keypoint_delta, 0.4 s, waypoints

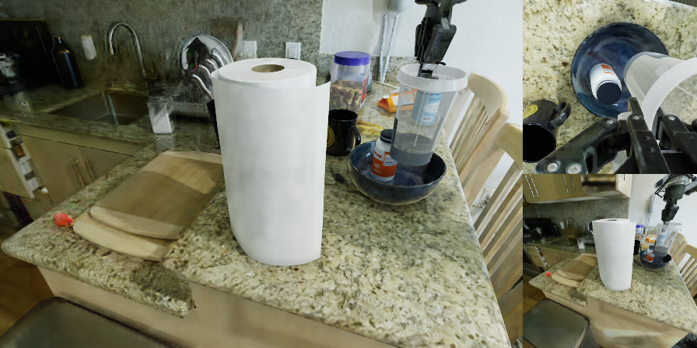R 284 152 555, -2 99 -10, -20 -10 -97, 12. Camera 383, -1 53 85, 100 2 0

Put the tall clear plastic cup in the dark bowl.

R499548502498500489503502513
